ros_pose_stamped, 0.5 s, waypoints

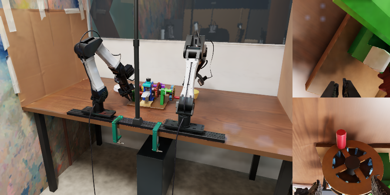R 393 -179 143, 2 47 -88, -100 -6 -6, 42. L 238 154 45, 37 -16 -92, 54 -76 35, 9. Camera -982 -405 575, 88 32 -36, 34 -94 0
right_pose: {position: {x: 0.3932, y: -0.1794, z: 0.1425}, orientation: {x: -0.711, y: 0.660, z: 0.155, w: 0.184}}
right_gripper: {position: 0.0423}
left_pose: {position: {x: 0.2384, y: 0.1539, z: 0.0453}, orientation: {x: 0.926, y: 0.316, z: 0.152, w: 0.138}}
left_gripper: {position: 0.0093}

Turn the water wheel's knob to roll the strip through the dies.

right_pose: {position: {x: 0.3828, y: -0.1672, z: 0.1397}, orientation: {x: -0.700, y: 0.664, z: 0.188, w: 0.184}}
right_gripper: {position: 0.0418}
left_gripper: {position: 0.0084}
